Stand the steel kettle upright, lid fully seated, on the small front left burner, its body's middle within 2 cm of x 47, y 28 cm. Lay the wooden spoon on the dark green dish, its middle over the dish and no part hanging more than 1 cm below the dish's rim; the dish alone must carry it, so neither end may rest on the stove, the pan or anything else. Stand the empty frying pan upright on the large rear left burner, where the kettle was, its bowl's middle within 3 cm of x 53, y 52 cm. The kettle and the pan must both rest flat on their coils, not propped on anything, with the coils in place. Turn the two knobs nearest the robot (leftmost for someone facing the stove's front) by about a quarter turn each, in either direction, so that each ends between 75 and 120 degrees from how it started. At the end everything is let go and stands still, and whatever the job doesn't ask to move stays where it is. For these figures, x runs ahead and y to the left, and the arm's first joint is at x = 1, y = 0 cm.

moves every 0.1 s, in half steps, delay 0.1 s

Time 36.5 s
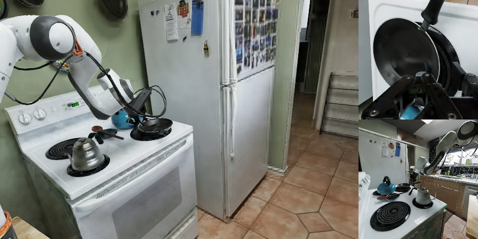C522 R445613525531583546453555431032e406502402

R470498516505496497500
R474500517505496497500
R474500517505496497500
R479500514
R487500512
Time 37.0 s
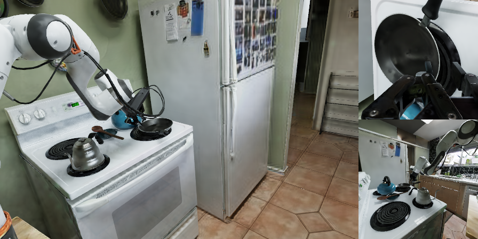C522 R441613527532582547454557432032e405501402

R496500507
R503500507
R505502505
R503502505
R501502506
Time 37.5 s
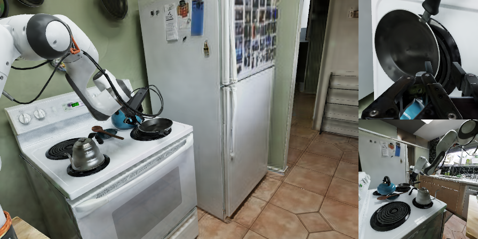C522 R441613527532582548455557432032e404501402

R501502506
R501502506
R501502506
R499504504
R499504504
R500504502
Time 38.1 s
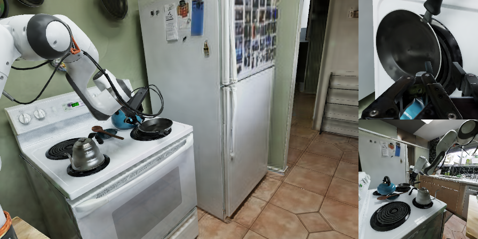C522 R441613527532582548455558432032e404502402

hold
hold
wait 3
R498518512
R495536524
R496560538
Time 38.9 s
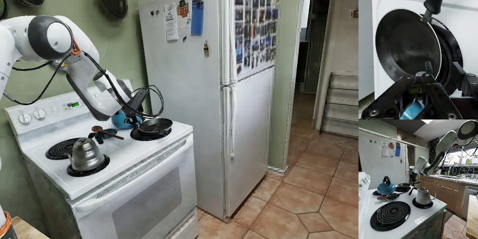C522 R441614528532582548455558432032e405503403

R498574549
R504578552
R508558542
R515546538
R518534532
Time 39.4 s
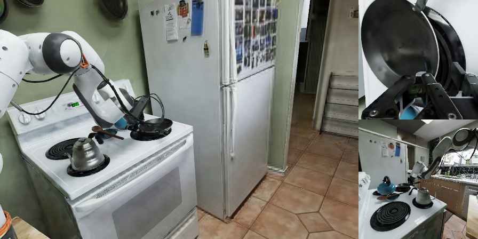C522 R439626534530583548455556431032e406513410

R521528529
R520526524
R516524522
R515522517
R513520515
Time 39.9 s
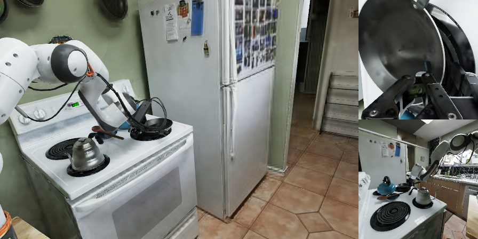C522 R441631538531582548455557432032e407520413

R514518513
R514518513
R512514511
R511510508
R509506504
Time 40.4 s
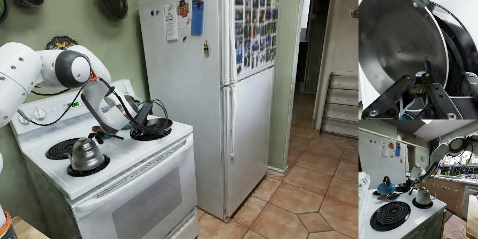C522 R442634541531582549455558432032e407524415

R508502502
R508502500
R508502500
R507502497
R507502497
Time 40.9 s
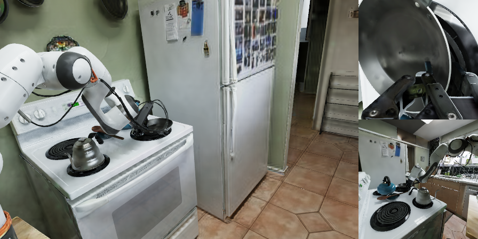C522 R443635541531581549455558432032e408525415

R504502499
hold
hold
hold
hold
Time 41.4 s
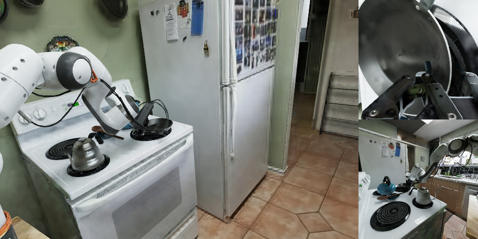C522 R444635541532582548455558432032e408525415

R498500500500500500467
R498500500500500500467
R498500500500500500470
R498500500500500500480
R498498500500500500489
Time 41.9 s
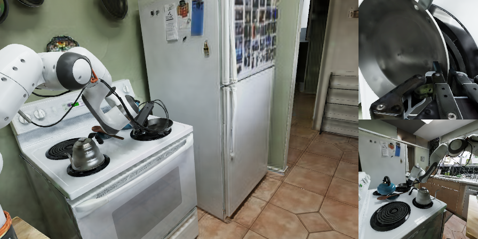C522 R444635541532582548455557432009e408525415

R498498500500500500494
R498500498500500500494
R498500498498500500494
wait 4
R498484498
R498470498
R501444496
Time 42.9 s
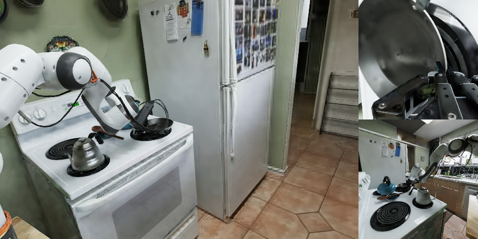C522 R444634541532582548455557432006e408524415

R501422494
R502420492
R502422488
R505436487
R505452487
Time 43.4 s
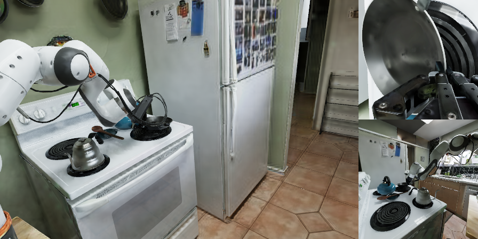C522 R443626542532582546455557431004e408521413

R505464487
R504470489
R504470491
R506468493
R505470495
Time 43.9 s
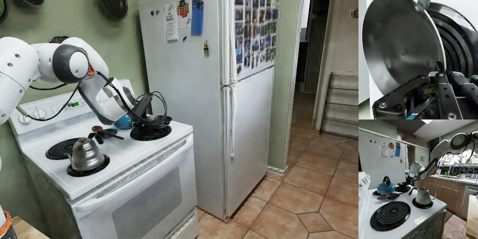C522 R444624541532583546455556431004e408518412

R503476495
R499488496
R496498499
R495504503
R497506505
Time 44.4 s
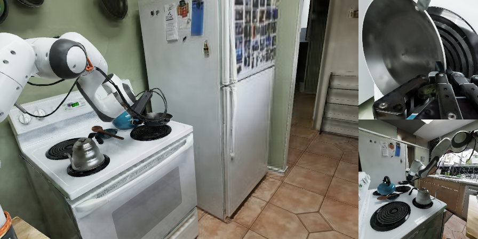C522 R444620540532582546455557431004e408515410

R501504506
R503502507
R503502507
R503502507
R503502505
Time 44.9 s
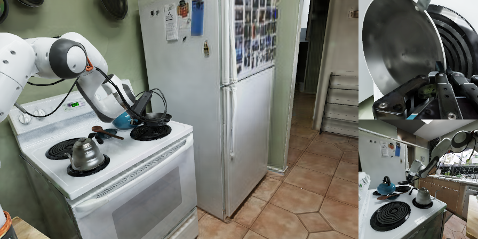C522 R443621540532582547455557431004e408515410

R503502505
R503504505
R491496496
R478488485
R459474469502502500496
R441462449
R446458446500504498496
R442450435499506496496
R439444427499508496496
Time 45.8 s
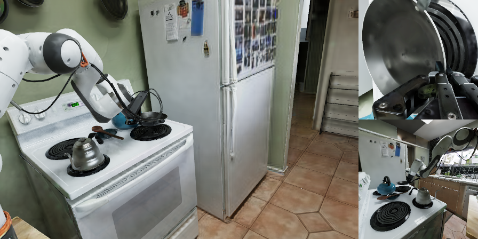C522 R436619538530582549455557432004e404511409

R435442420499508496496
R449452429499508496496
R450452427499506496496
R448452424499508496496
R440448421499508496496
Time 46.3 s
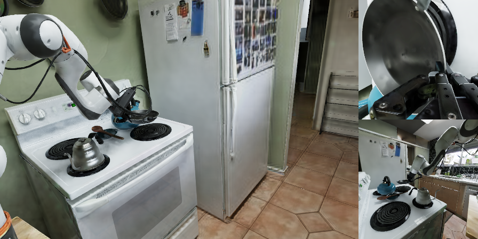C522 R425612530532581549454558433004e397500403

R451454431499508496496
R446454432499508496496
R442456431499508494496
R437456428499510494496
R451462437499510494496
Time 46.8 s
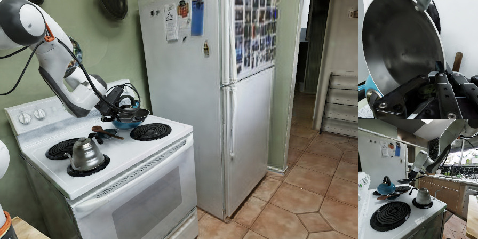C522 R413606522532581549452558434004e391492397

R447462440500510492496
R444464442500510492496
R434464442500510492496
R449468449500508492496
R444470452500508492496
